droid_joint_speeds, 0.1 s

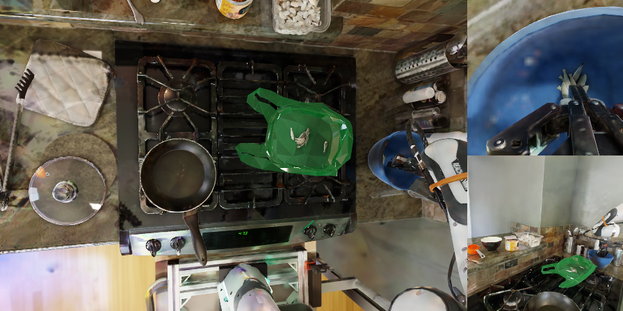R joints -40 29 -12 -103 8 130 -32, 408 -503 52, -2 1 -100, 42 91 0, 3. Camera 452 209 770, -1 -21 -98, 0 -98 21

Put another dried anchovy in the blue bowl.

[-0.01, 0.03, 0.01, 0.00, 0.01, 0.03, 0.00, 1.00]
